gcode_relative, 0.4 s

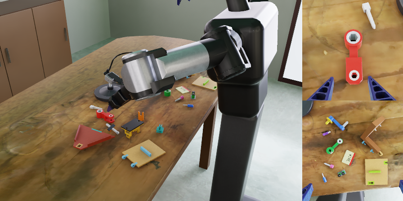R 321 -237 438, 30 -1 -95, -8 -100 -2, 103. L 434 217 78, 69 -8 -72, -13 -99 -1, 43. Camera -241 1130 788, 40 -76 -51, -88 -47 0

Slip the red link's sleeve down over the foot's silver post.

T2 G91 G1 X2.2 Y-1.5 Z-13.9 A-0.3 B-0.5 C-0.1 S41.8
